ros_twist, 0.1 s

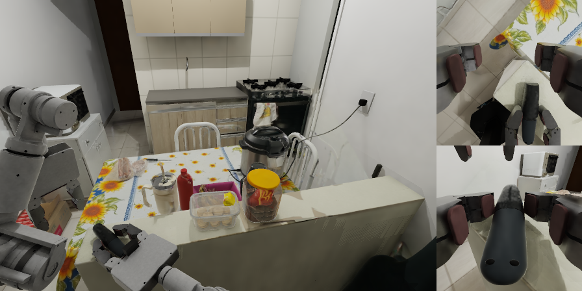R 538 389 33, 54 82 -17, 83 -55 -3, 46. L 569 543 106, 15 23 -96, 82 -58 -1, 101. Base. Camera 52 0 669, 88 0 -48, 0 -100 0

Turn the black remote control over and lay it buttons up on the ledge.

right_twist: {linear: {x: -0.015, y: -0.001, z: 0.047}, angular: {x: 0.06, y: 0.15, z: -0.02}}
right_gripper: {position: 0.045}
left_twist: {linear: {x: 0.000, y: 0.000, z: 0.000}, angular: {x: 0.00, y: 0.00, z: 0.00}}
left_gripper: {position: 0.101}
cmd_vel: {linear: {x: 0.000, y: 0.000}, angular: {z: 0.00}}
